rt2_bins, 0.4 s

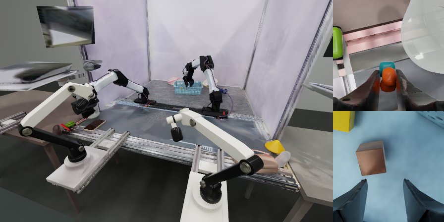R 426 -17 42, 34 23 -91, 61 -79 2, 44. L -436 553 52, 26 79 -55, 96 -27 6, 17. Camera -1119 -234 550, 85 25 -46, 29 -96 0

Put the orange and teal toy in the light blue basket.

0 133 103 144 121 128 140 20 159 97 135 120 126 117 255
